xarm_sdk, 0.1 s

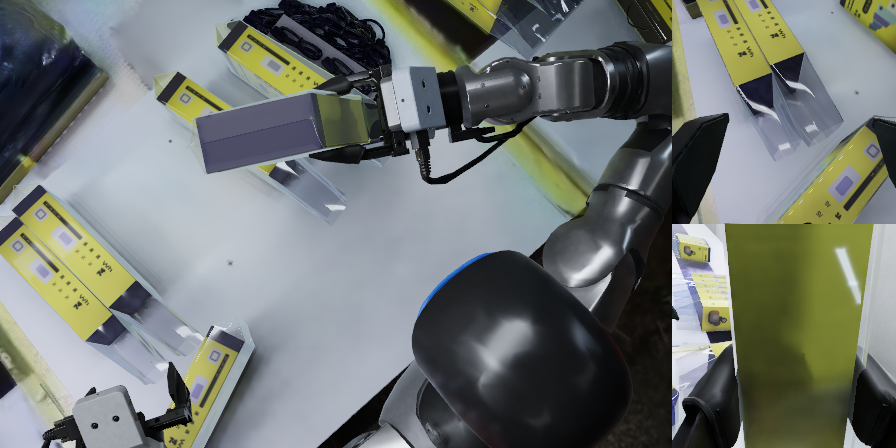R 265 -19 373, 50 86 -6, 84 -47 28, 42. L 227 270 185, 72 -33 -60, -39 -92 4, 82. Camera 80 114 1017, 16 -14 -98, -66 -75 0
right.set_servo_cartesian([265.3, -18.7, 373.0, 102.0, -73.2, 138.3])
right.set_gripper_position(438)
left.set_servo_cartesian([227.4, 270.4, 185.4, 176.6, -52.7, -20.4])
left.set_gripper_position(850)

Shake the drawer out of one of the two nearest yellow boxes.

right.set_servo_cartesian([271.6, -13.6, 338.5, 120.0, -62.7, 115.6])
right.set_gripper_position(0)
left.set_servo_cartesian([227.4, 270.5, 185.4, 176.7, -52.7, -20.4])
